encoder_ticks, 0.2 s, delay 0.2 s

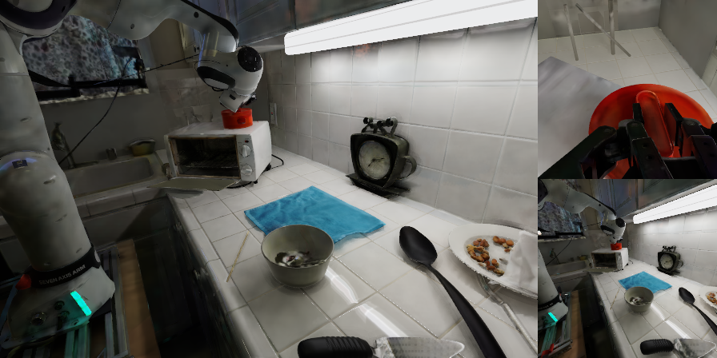R joints 12 3 -2 -117 76 123 70, 603 278 275, 23 87 -44, 97 -25 1, 26. Camera 168 -686 395, 46 80 -38, 85 -53 -8
2186,2078,2020,711,2917,3447,2839,26

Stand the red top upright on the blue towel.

2185,2074,2020,708,2916,3445,2839,0
